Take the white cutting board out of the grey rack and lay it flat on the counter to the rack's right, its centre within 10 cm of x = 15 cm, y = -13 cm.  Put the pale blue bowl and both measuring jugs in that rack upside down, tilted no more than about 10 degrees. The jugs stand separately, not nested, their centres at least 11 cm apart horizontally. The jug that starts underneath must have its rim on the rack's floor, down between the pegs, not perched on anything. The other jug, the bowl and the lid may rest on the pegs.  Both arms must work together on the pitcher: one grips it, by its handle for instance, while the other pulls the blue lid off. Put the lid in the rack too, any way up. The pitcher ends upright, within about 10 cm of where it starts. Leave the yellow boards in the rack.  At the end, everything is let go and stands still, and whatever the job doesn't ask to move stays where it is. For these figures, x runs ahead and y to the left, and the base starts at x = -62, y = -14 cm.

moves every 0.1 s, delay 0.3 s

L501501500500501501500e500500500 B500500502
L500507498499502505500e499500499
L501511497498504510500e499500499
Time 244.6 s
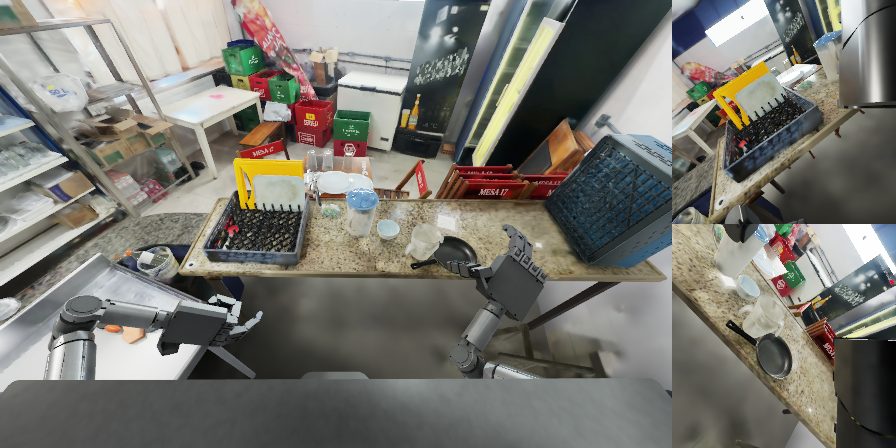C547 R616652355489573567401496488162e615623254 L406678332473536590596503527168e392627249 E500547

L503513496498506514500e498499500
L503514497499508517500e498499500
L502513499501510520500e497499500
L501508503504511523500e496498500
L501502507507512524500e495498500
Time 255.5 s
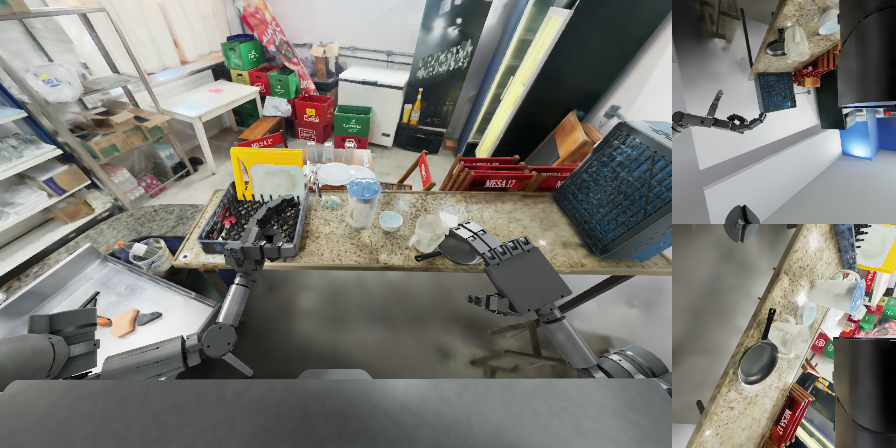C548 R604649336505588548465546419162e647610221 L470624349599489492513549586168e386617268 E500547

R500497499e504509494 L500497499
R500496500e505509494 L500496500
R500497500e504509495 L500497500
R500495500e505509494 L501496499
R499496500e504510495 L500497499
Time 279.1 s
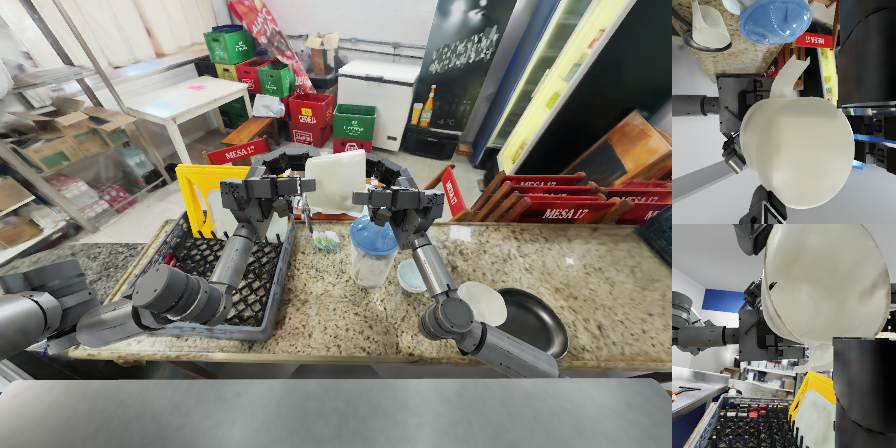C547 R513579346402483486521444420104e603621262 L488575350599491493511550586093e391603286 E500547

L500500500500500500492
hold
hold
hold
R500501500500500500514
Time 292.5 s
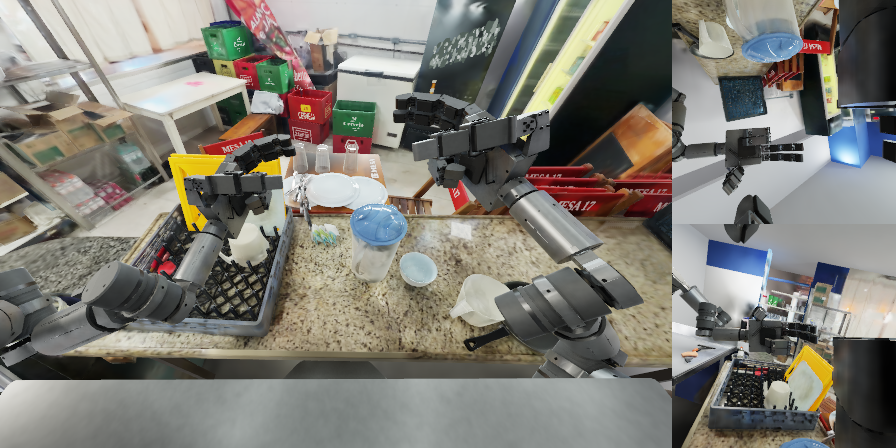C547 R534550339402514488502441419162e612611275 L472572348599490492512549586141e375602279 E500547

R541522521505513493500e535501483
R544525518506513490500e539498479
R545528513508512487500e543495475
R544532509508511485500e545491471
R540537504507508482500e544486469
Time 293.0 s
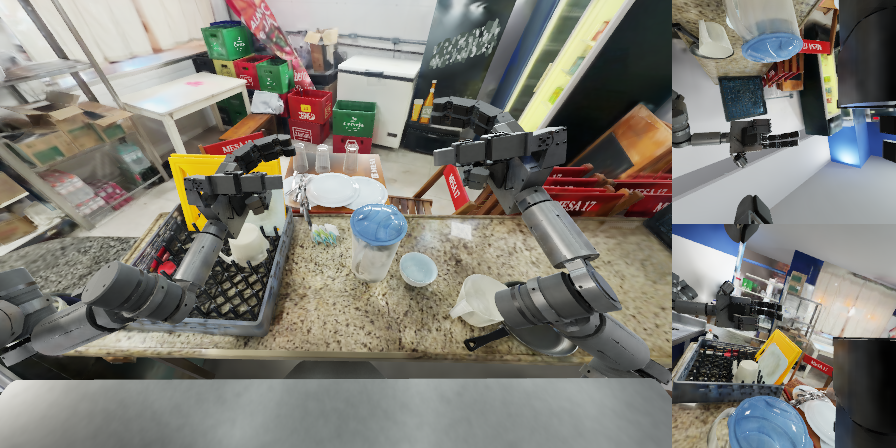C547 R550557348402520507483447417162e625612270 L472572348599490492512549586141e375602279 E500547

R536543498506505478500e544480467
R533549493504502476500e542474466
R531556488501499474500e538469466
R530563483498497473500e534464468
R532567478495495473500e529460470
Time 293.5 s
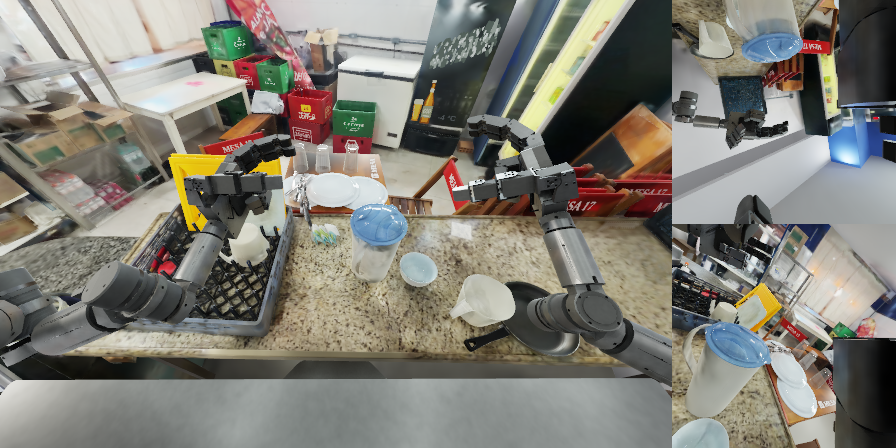C547 R573577351417548528455473415162e650603253 L472572348599490492512549586141e375602279 E500547

R536570473492494473500e524458472
R541570469490494474500e519457476
R545566466488494475500e514457480
R547559465487495477500e510459484
R548550466487496480500e506463488
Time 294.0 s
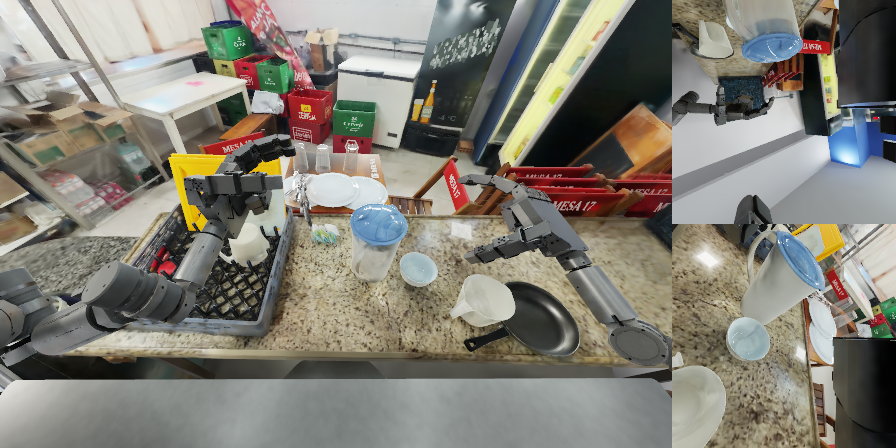C547 R590611339448584517455490411162e666583237 L472572348599490492512549586141e375602279 E500547

R545540468489497483500e503468491
R539531473491498486500e501475493
R529521479493499490500e500482495
R517511488496500494500e500490497
R506505496e500497499
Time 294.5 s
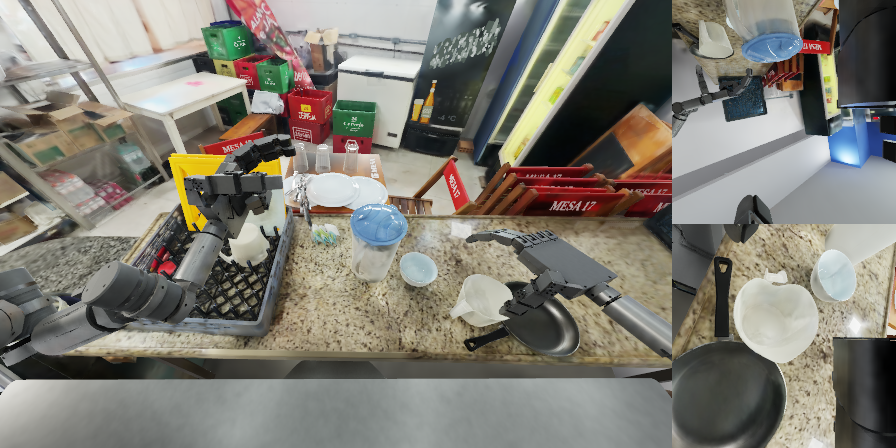C547 R614639321483598492458486410162e671564230 L472572348599490492512549586141e375602279 E500547

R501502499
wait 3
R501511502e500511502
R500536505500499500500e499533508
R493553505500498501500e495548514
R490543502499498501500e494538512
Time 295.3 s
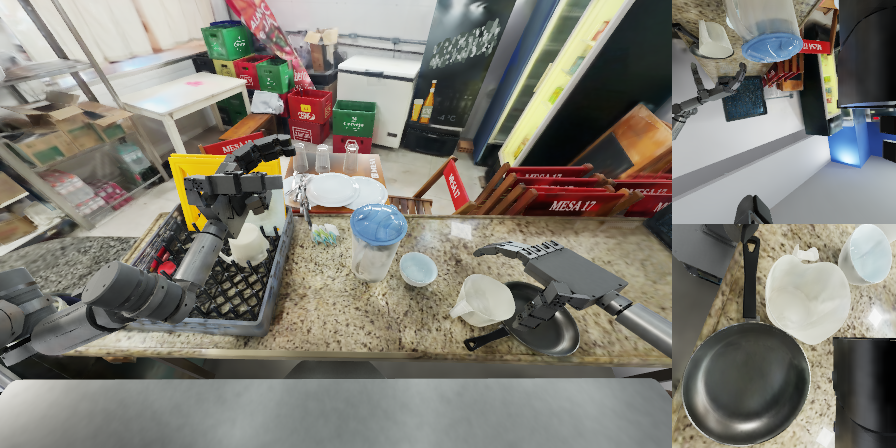C547 R620644317491599487457485411162e671561229 L472572348599490492512549586141e375602279 E500547

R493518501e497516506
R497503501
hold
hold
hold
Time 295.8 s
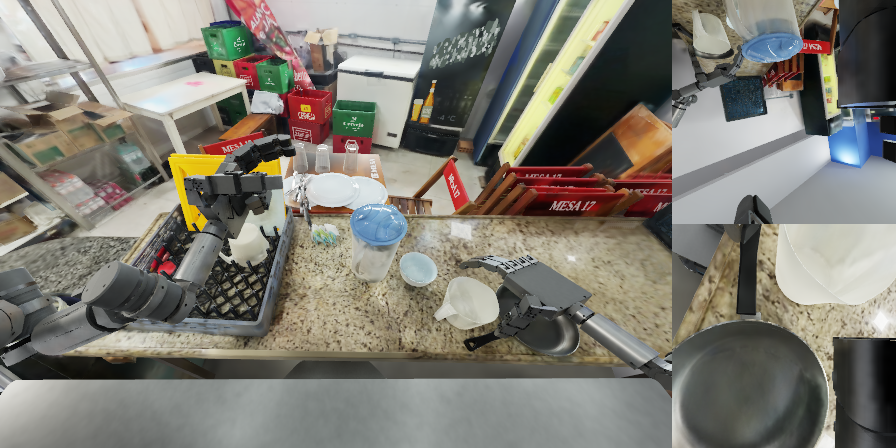C547 R618662318491599486460483410162e669575234 L472572348599490492512549586141e375602279 E500547

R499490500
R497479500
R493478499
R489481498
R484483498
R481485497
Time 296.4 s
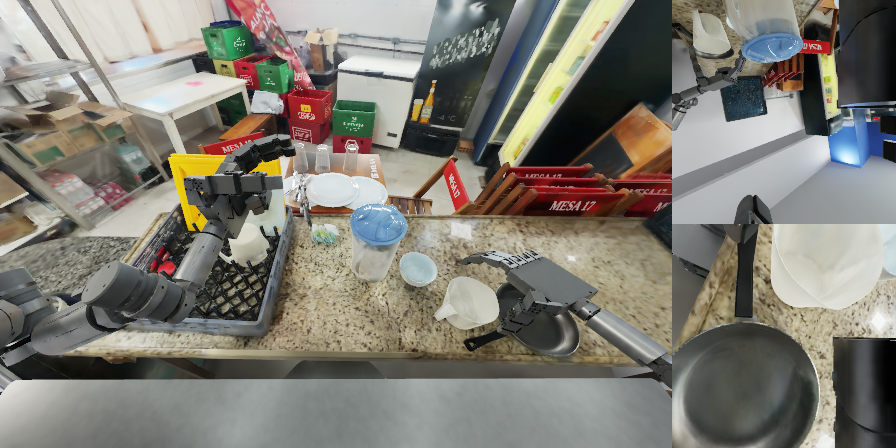C547 R617656318491599486459484410162e670571233 L472572348599490492512549586141e375602279 E500547

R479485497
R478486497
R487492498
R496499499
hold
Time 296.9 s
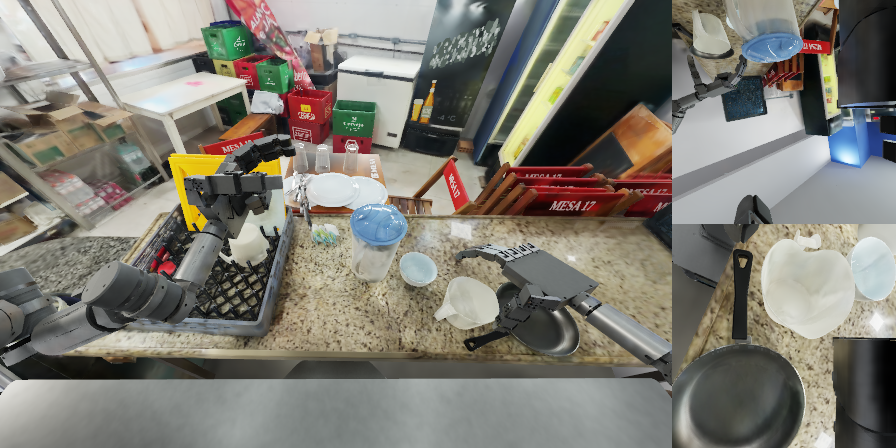C547 R608647317492599486459484410162e670568231 L472572348599490492512549586141e375602279 E500547

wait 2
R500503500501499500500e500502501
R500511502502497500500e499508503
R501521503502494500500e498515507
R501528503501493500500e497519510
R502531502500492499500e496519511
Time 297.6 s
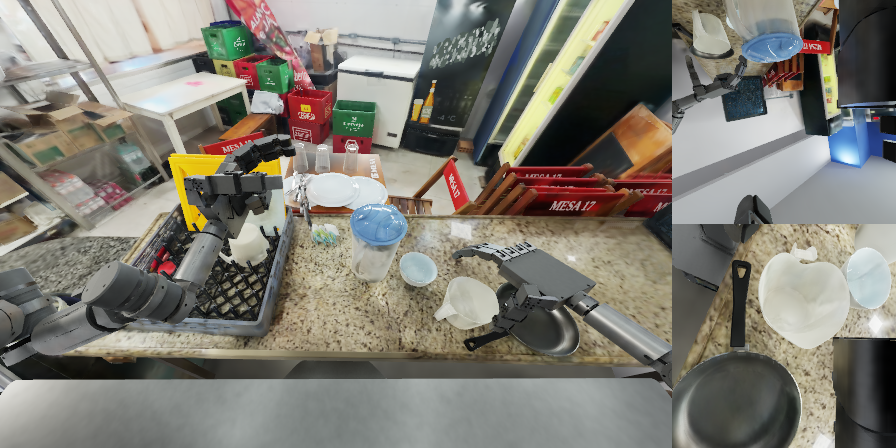C547 R606646317491599487461484409162e670569231 L472572348599490492512549586141e375602279 E500547

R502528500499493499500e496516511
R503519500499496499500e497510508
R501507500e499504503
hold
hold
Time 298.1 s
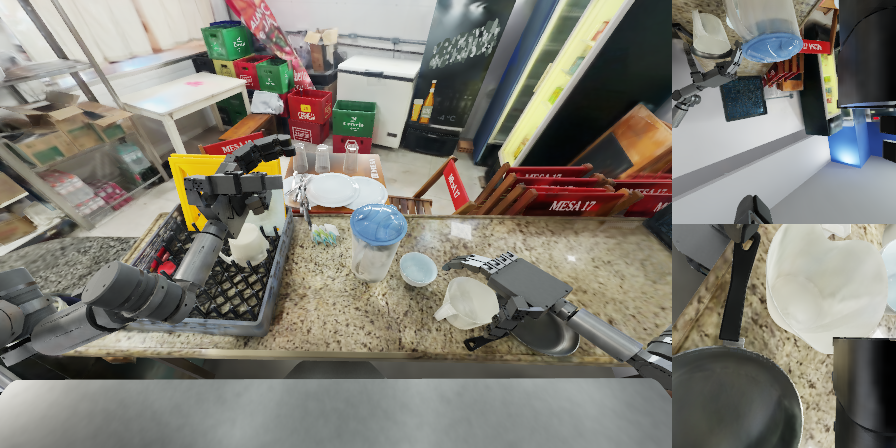C547 R607660317493599486472484405162e669577236 L472572348599490492512549586141e375602279 E500547

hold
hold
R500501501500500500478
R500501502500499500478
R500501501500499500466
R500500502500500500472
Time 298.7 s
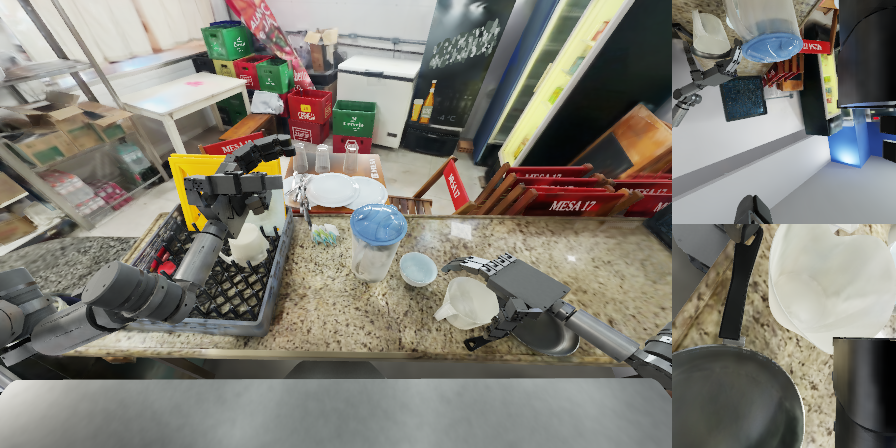C547 R607662317493599485473484405155e668578236 L472572348599490492512549586141e375602279 E500547

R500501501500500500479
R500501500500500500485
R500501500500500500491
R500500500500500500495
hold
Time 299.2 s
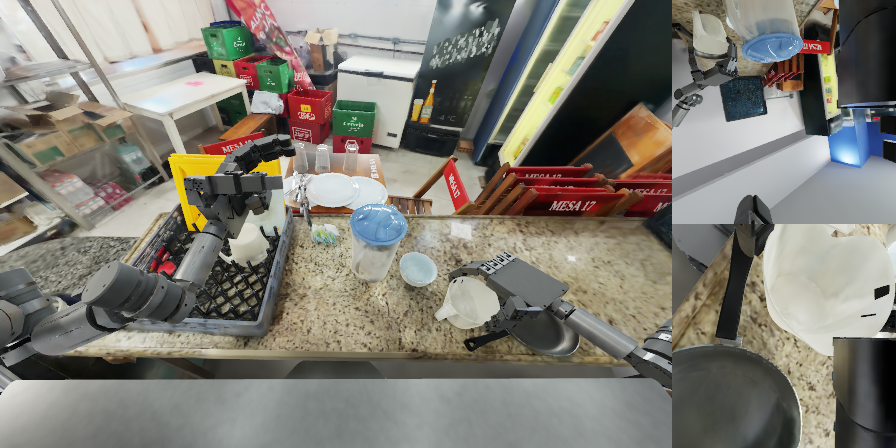C547 R607661317493599485474484405110e668578237 L472572348599490492512549586141e375602279 E500547

hold
R500498500500500500506
R500496500
R500488500
R500481500
R494474499500501503500
R487468497499501505500
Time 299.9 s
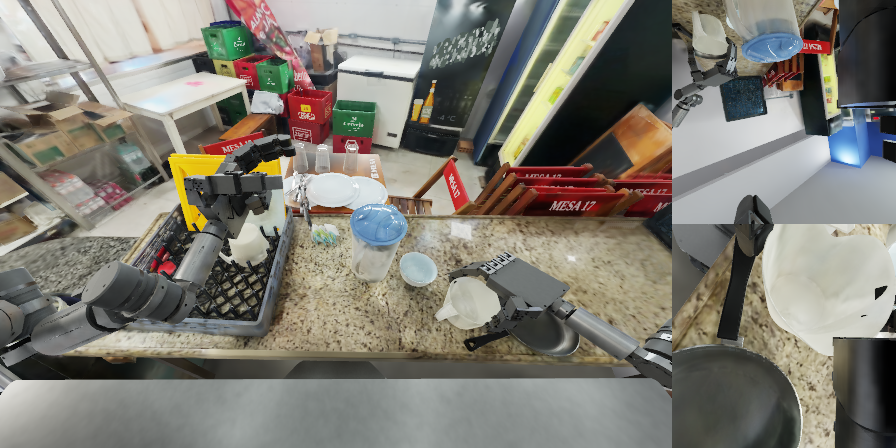C547 R607660317494599485474484405107e668577236 L472572348599490492512549586141e375602279 E500547

R478467494498501508500
R471468492498501512500
R464468490497502515500
R460469489497502516500
R458470489497502517500
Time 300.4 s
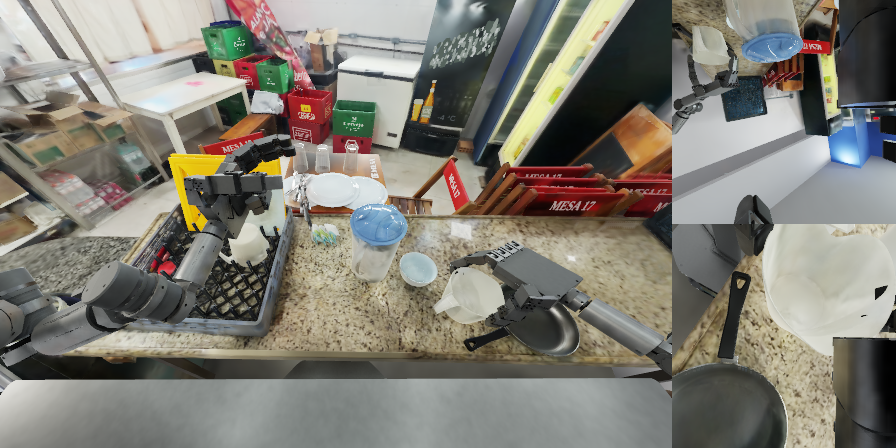C547 R599644316483597483474479406107e670570233 L472572348599490492512549586141e375602279 E500547

R458469489496502517500
R458469493496502517500
R459470498497502517500
R460471505496502518500
R460471511496502518500
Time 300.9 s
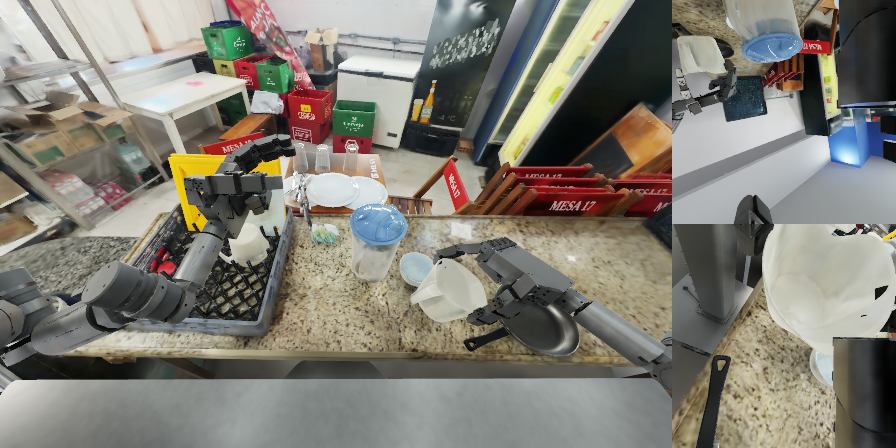C547 R577627310454586479478466408107e669574233 L472572348599490492512549586141e375602279 E500547

R461471517497502518500
R462471521497502519500
R462471522497502518500
R462471522497502518500
R462471522497502519500
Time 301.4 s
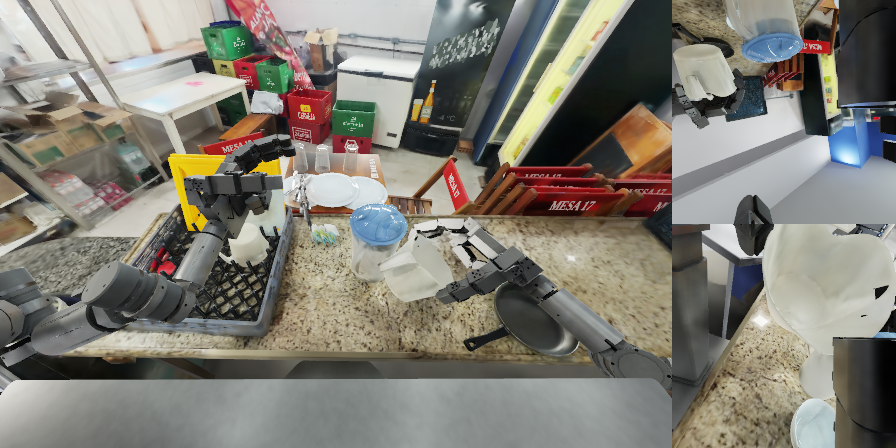C547 R556611316427565477488455412107e661592239 L472572348599490492512549586141e375602279 E500547

R462471522497502519500
R462470522497502518500
R462471521497502518500
R462471521497502518500
R462471522497501518500
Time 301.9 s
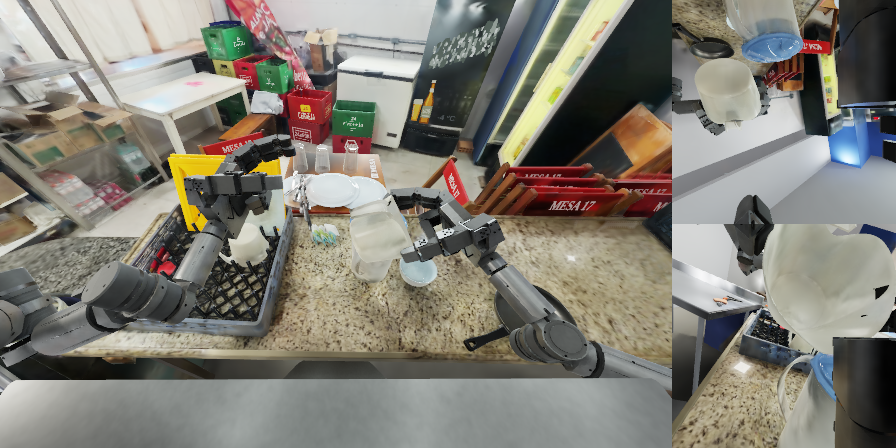C547 R536595329409534478501447415107e642611252 L472572348599490492512549586141e375602279 E500547

R462471522497501518500
R462472522496502517500
R478484511498501510500
R494495501
hold
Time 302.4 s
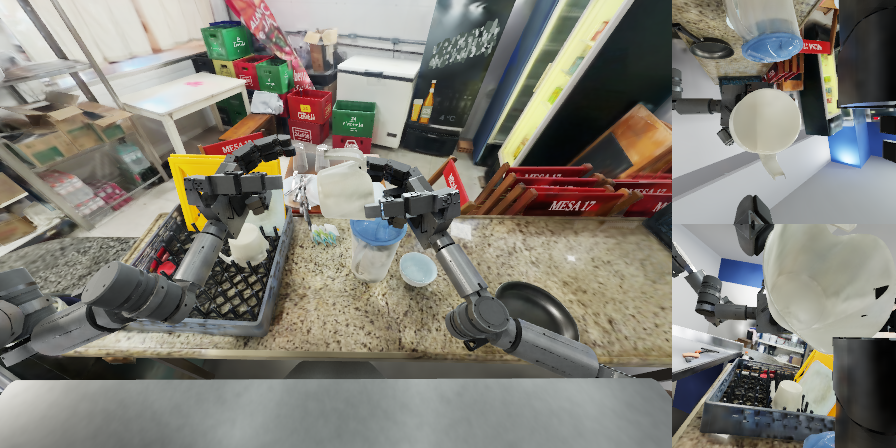C547 R518582340402503480515444418107e618617264 L472572348599490492512549586141e375602279 E500547

hold
hold
L504504497500498498500
L508507494500496496500
L511507494500497496500
L512507494500497496500
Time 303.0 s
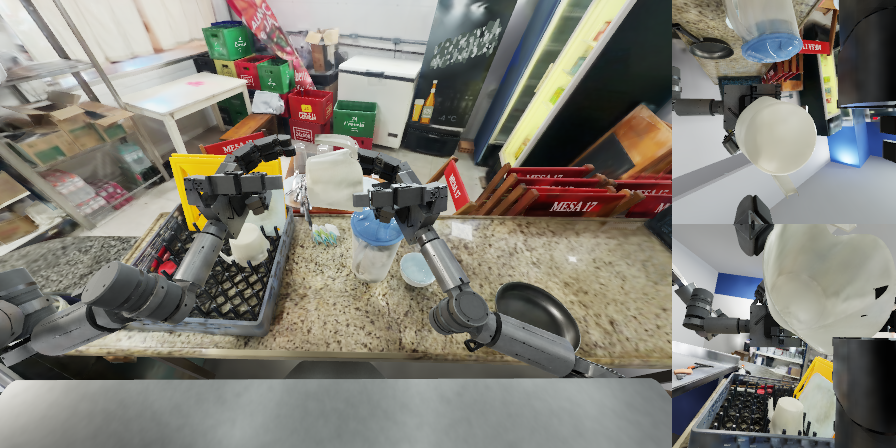C547 R512577343402494481519444419107e610617267 L471572348599489493511549586141e376603279 E500547

L511505496500497497500
L512504497499499498500e516505499
L513502498e514502502
L514501499
L513500500
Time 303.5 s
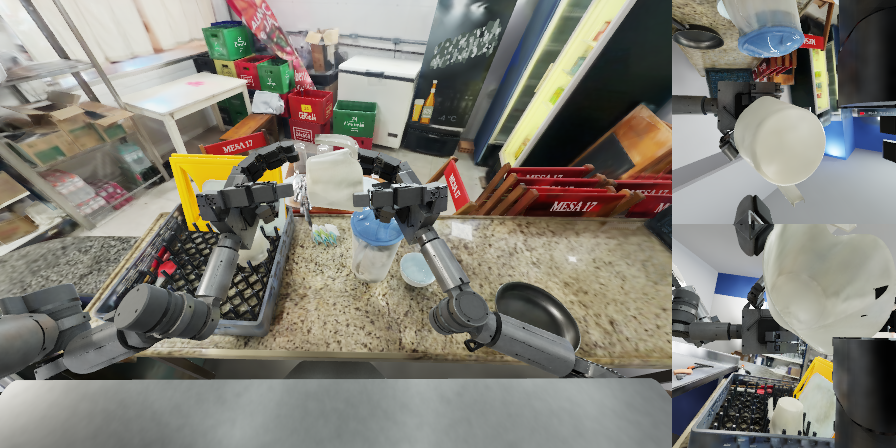C547 R512577343402494481519444419107e610617267 L476575346599483499509548587141e386610275 E500547

L513499501
L513499501
L512499501
L509499500
L507499500
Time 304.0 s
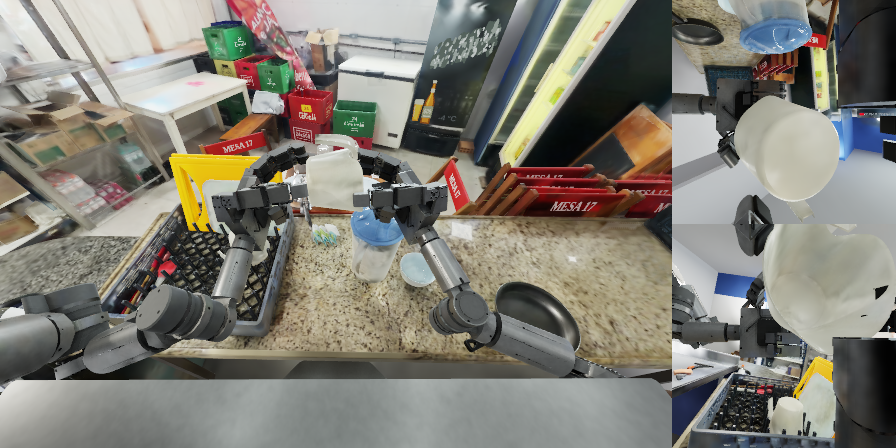C547 R512577343402494481519444419107e610617267 L483576346598482500509549587141e393610276 E500547

L504500500500499499472
L502501500500499500472
L501501500500500500468
L500500500500500500475
L500500500500500500494
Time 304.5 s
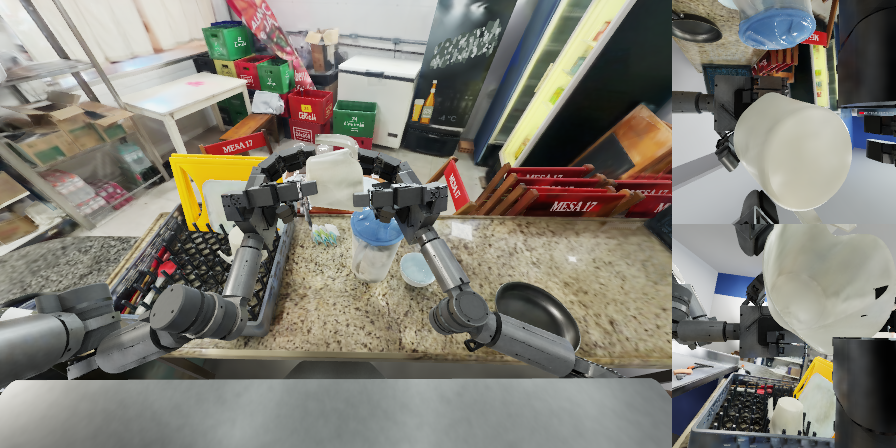C547 R512577343402494481519444419107e610617267 L487575346598482500509548587117e398610276 E500547

hold
hold
hold
L500500500500500500483
L500500500500500500483
L501501500500500500491
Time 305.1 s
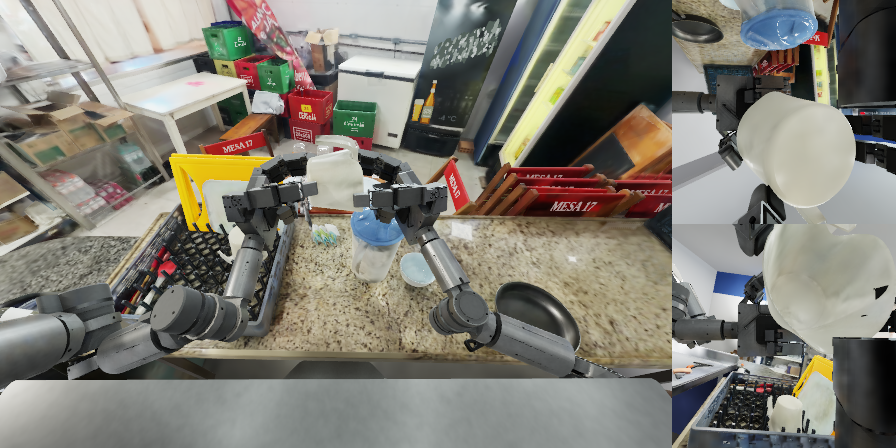C547 R512578343402495481518444419107e610617267 L487575346598482500509549587091e398610276 E500547

hold
hold
hold
R500501500500500500514 L500501500500500500506
R500501500500500500506
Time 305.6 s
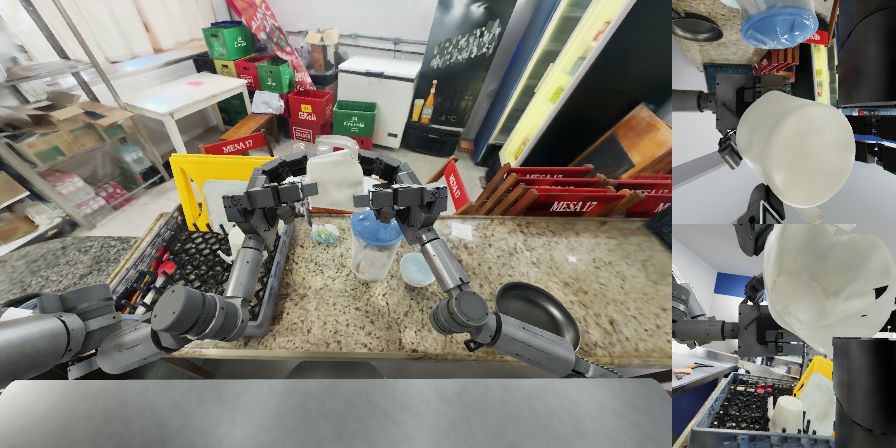C547 R512578343402494481519444419107e610617267 L487575346598481500509548587081e398610276 E500547

hold
hold
hold
hold
hold
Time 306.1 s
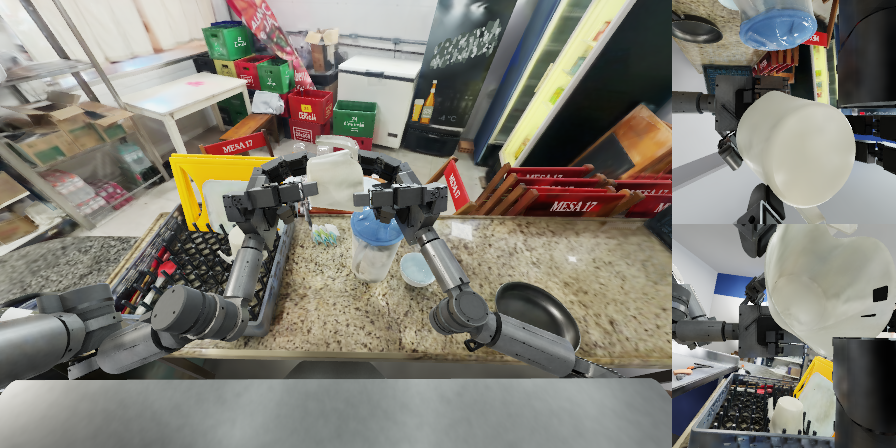C547 R512578343402494481519444419113e610617267 L487575346598482500509549587081e398610276 E500547

R500500500500500500528
R500501500500500500528
R500501500500500500509
hold
hold
hold
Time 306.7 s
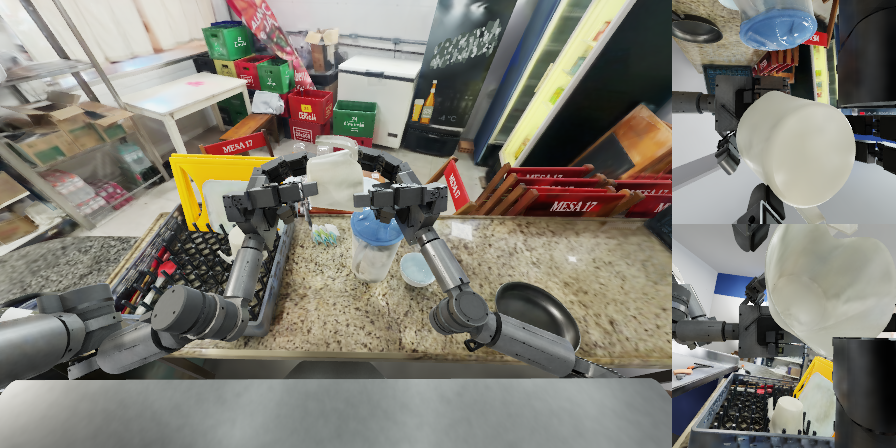C547 R512577343402494481519444419139e610617267 L487575346598482500509549587081e398610276 E500547

R502499500500500500523 L498499500
R503498500500500500523 L497498500
R508494500500500499507 L492494499
R512491499500500498500 L488491499
R519486497500500495500 L483486499
R523483495500500492500 L480483499
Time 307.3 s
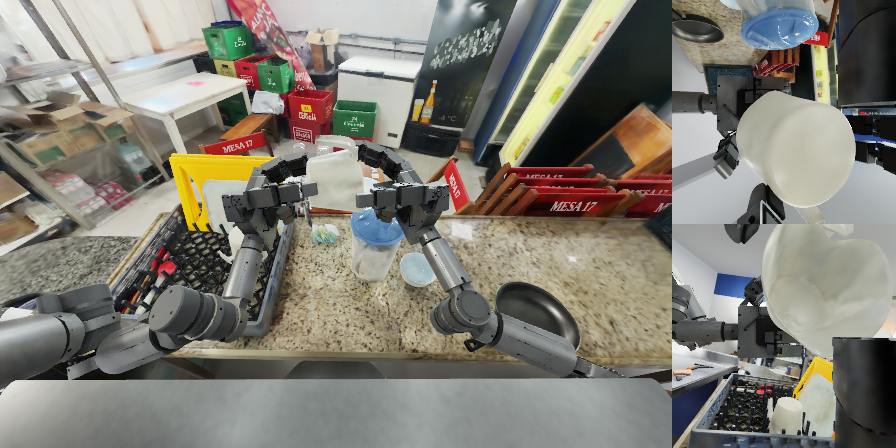C547 R512577343402494481519444419162e610617267 L487575345598482500509549587081e398610276 E500547

R526479492500500490500 L477480499
R528479490500500488500 L476479499
R528477489500500487500 L476479499
R528477489501500486500 L476479499e474479513
R515485493501499492500 L486488499e483485510
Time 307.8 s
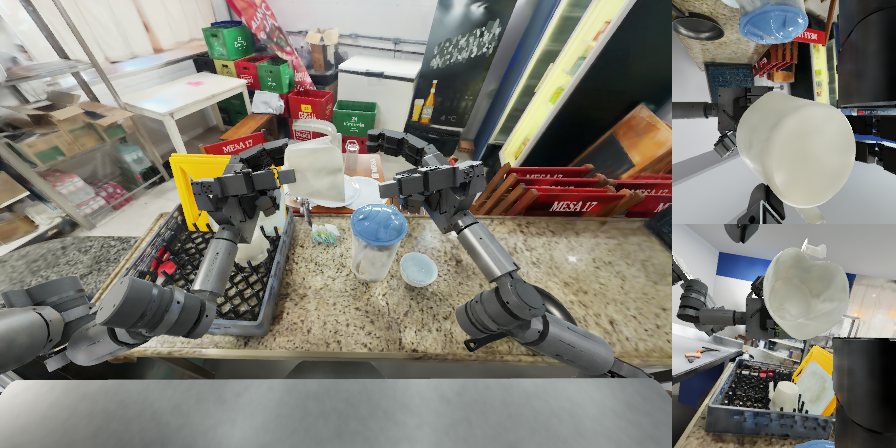C547 R524568340402510481510442419162e620614269 L477566344598482500509549587081e388607279 E500547

R503495498 L497496499
hold
hold
hold
L499500500502500501500e497499500
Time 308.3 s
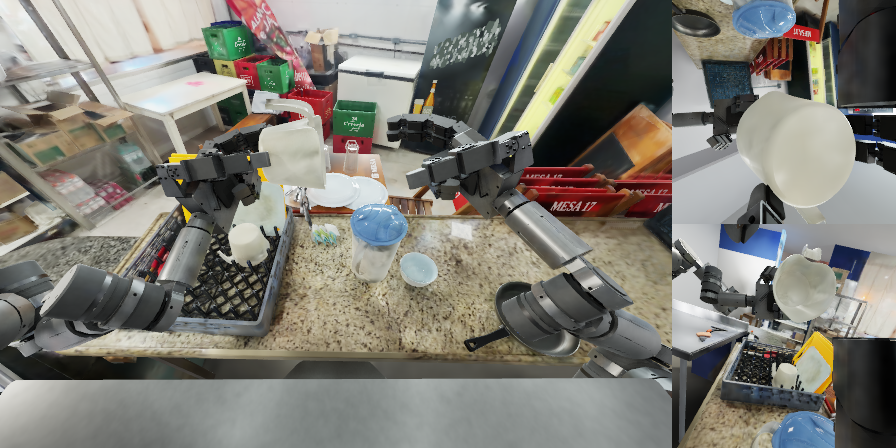C547 R533561337405525481501442419162e628606275 L468559345598482501508548587081e380601282 E500547

L498498500506501504500e491497500
L497497499511501509500e484494499
L496498498516501513500e477491498
L497502495520502517500e472487496
L498511492522504523500e467484494
L498524490521505528500e464480491
